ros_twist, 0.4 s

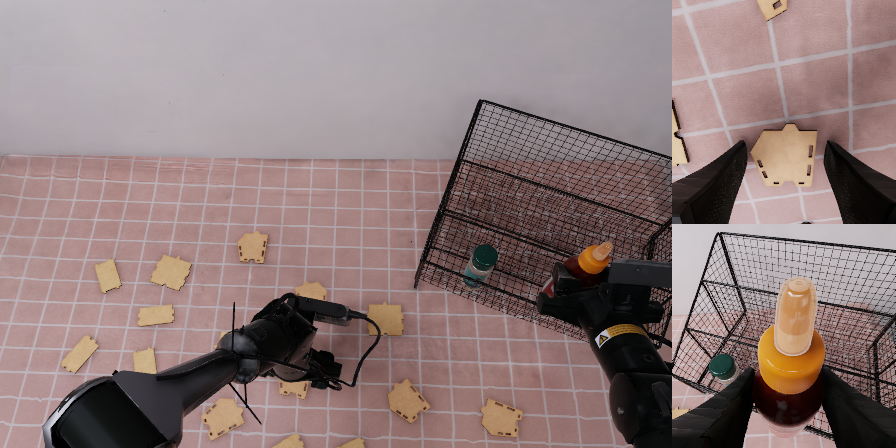R 323 -311 231, 83 -4 -56, -6 -100 -3, 49. L 251 66 13, 1 0 -100, -21 -98 0, 62. Camera 18 8 939, 47 0 -88, 0 -100 1

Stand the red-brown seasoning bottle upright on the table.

right_twist: {linear: {x: -0.109, y: -0.156, z: -0.091}, angular: {x: -0.02, y: -0.13, z: -0.61}}
right_gripper: {position: 0.043}
left_twist: {linear: {x: 0.001, y: -0.001, z: 0.001}, angular: {x: 0.00, y: 0.00, z: 0.00}}
left_gripper: {position: 0.060}
